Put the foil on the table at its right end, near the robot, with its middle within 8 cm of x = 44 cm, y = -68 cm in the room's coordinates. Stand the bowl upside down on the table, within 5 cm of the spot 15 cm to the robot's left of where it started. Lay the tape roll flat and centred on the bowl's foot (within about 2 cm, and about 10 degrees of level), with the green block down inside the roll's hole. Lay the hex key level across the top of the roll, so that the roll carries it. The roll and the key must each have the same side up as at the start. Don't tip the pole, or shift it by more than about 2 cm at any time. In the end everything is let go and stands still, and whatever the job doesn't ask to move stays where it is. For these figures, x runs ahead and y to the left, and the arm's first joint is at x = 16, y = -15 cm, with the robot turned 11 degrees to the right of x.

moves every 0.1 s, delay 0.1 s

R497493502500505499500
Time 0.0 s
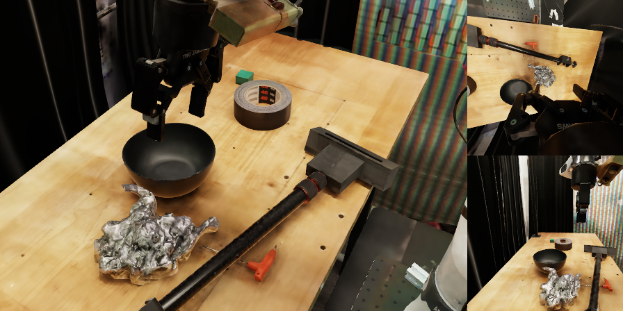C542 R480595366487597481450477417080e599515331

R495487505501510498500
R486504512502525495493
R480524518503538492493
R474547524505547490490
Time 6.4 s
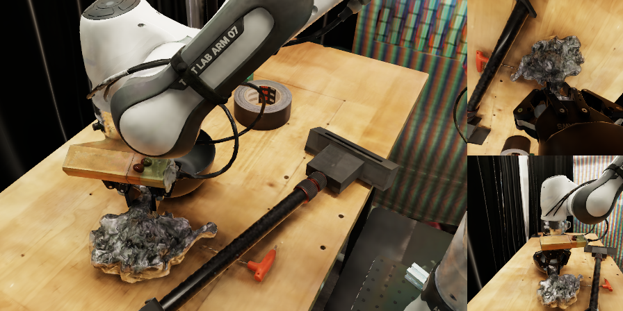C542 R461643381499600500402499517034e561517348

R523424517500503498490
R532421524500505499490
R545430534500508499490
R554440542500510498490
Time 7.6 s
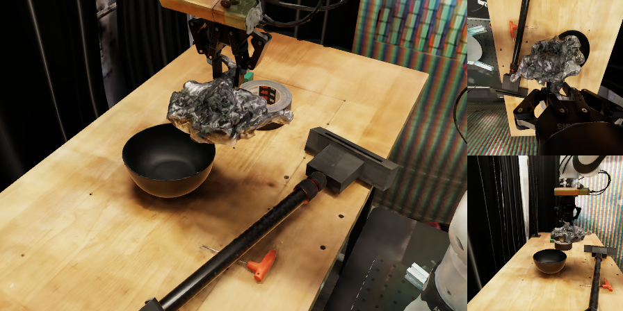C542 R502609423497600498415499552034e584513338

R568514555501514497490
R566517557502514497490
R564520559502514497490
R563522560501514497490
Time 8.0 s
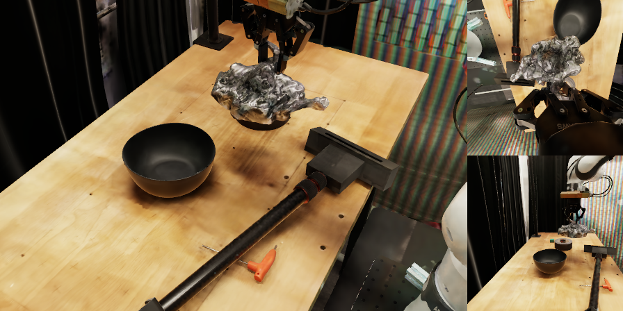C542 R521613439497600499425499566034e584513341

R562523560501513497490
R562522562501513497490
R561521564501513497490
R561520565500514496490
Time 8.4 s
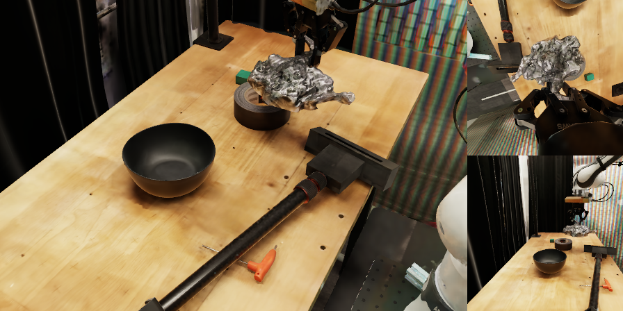C542 R540619456497600500436498577034e582514349

R561520565500514496490
R560521566500513497490
R559521565500513498490
R557522564499513498490
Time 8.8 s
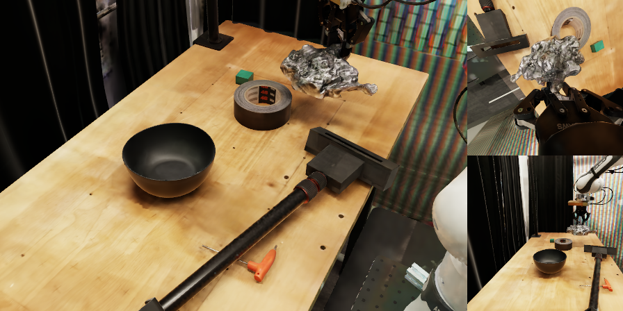C542 R559625473499600501449499586034e579517361

R552524560499512499490
R548526557499511499490
R540531549499509499490
R534534543499508499490
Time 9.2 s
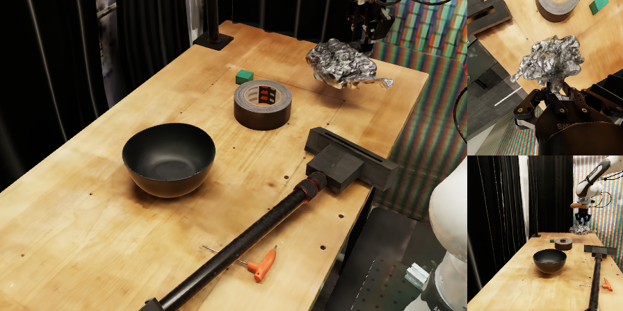C542 R574631488499600501462499592033e576522375

R524537533499505499490
R518537525499504499490
R512533517
R508529512
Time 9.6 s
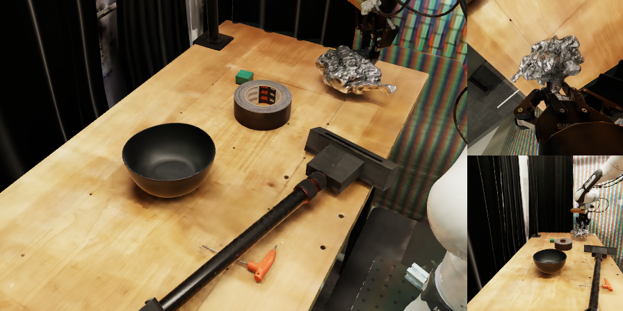C542 R580642495500600500468500595033e575527385

R506518508
R504510505
R504503504
R504502503
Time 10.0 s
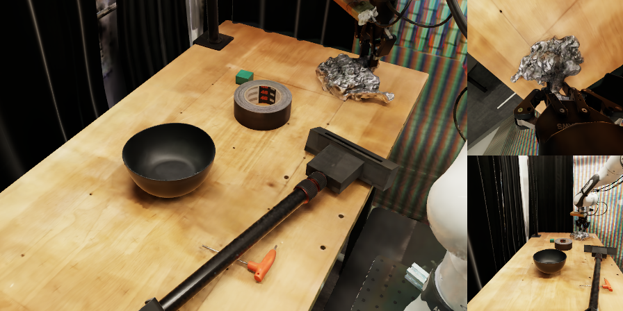C542 R581646497501600500468500595033e574530388

R504502502
R504502502
R503502501
R501502501
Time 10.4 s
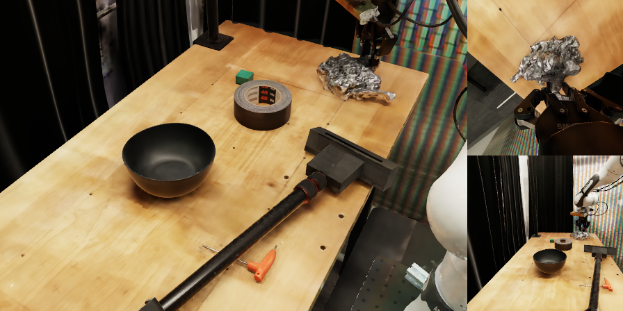C542 R582646497501600500468500595033e574530388

R499502500
R498502500
R498502499
R499501499
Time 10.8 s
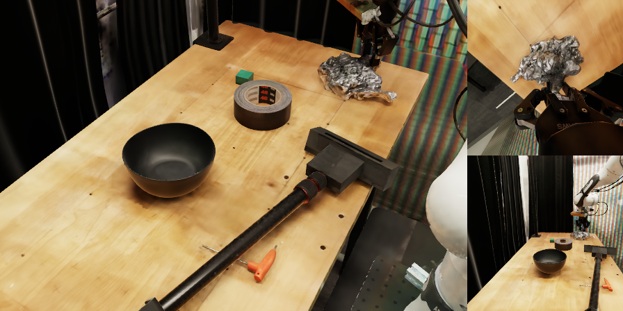C542 R582646498500600500467500594033e574530389

R499501499
R499501499
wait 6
R500501498
R500501498
hold
hold
hold
hold
R501500499500500500524
R501500499500500500524
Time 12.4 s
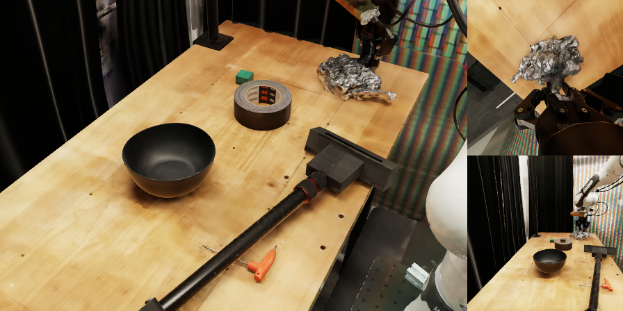C542 R581646498500600500467500594033e574530389

R501500499500500500524
R501499500500500500516
R500496500501500500509
R500494501
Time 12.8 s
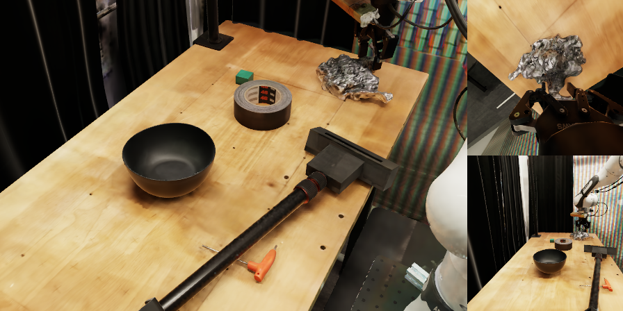C542 R582648497501600499467501594056e574531389

R500494501
R500494501
R500494501
R500496501
R500498500
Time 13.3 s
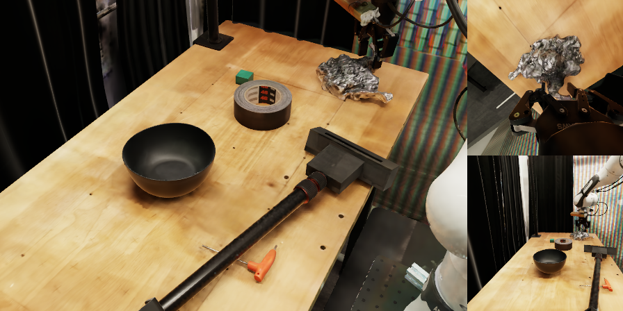C542 R581646498500600500467500594056e574530389

hold
hold
hold
hold
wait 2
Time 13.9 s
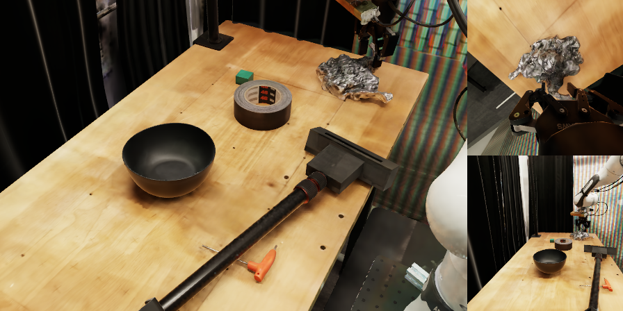C542 R581646497500600500467500594056e574530389

hold
hold
hold
R500486500
R500474500
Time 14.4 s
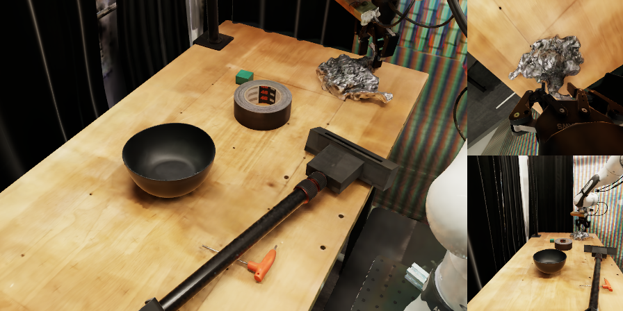C542 R581646497500600500467500594056e575529388

R499450499
R499432496499498500500
R483429487502485498500
R467435478506472497500
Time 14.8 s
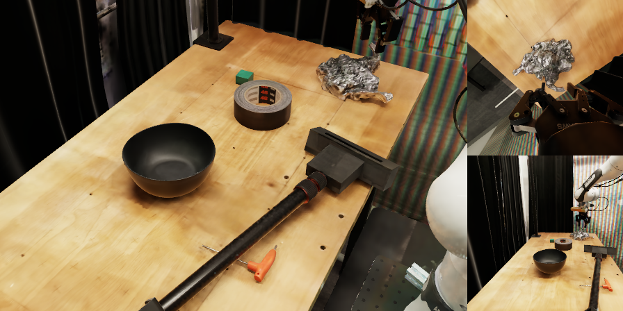C542 R581631498500600503464497593056e576525381

R451457467509460496500
R442478459510453496500
R440492457512450496500
R442499456512448496500
